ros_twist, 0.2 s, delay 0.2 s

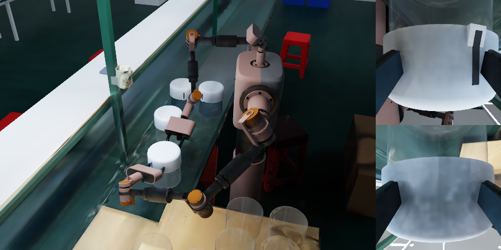R 407 102 173, 23 84 -49, -96 28 2, 68. L 457 279 169, -24 -88 -42, 97 -26 -1, 69. Camera 108 1615 1360, 12 -82 -56, -99 -14 0

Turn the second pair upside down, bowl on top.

right_twist: {linear: {x: -0.004, y: -0.008, z: 0.007}, angular: {x: 0.03, y: -0.04, z: -0.01}}
right_gripper: {position: 0.078}
left_twist: {linear: {x: 0.002, y: 0.009, z: 0.004}, angular: {x: 0.00, y: -0.01, z: -0.05}}
left_gripper: {position: 0.078}
